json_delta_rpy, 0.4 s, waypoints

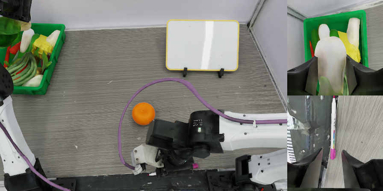R 47 -100 78, -4 26 -97, 99 13 -1, 36. L 584 418 223, 78 6 -62, -15 -95 -27, 43. Camera -120 -3 723, 54 -2 -84, -5 -100 -1

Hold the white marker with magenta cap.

{"right": {"position": {"x": 2.5, "y": -8.1, "z": -42.6}, "rotation": {"roll": -16.0, "pitch": -2.0, "yaw": -0.8}, "grip": 0.39}, "left": {"position": {"x": -59.2, "y": -12.3, "z": -9.3}, "rotation": {"roll": 2.1, "pitch": -1.3, "yaw": 1.8}, "grip": 0.00}}
